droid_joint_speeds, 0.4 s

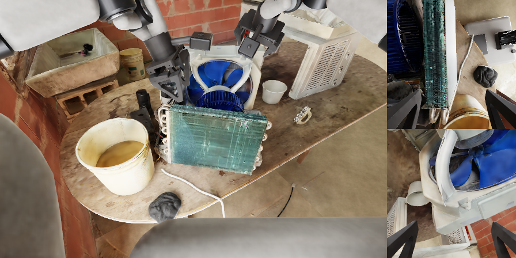R joints -61 34 -34 -87 -42 -28 -79, 655 -117 366, 48 3 -88, 43 86 26, 80. L joints -68 58 -49 -117 18 36 -82, 462 94 346, -11 -37 -92, -98 18 4, 70. Torso joints 664. Base. Camera 60 59 612, 70 2 -71, 0 -100 -2

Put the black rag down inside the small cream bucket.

[0.00, 0.00, 0.00, 0.00, 0.00, 0.00, 0.00, 0.10, 0.00, 0.00, 0.00, 0.00, 0.00, 0.00, 0.00, 0.21, 0.000, 0.005, -0.049, 0.083]
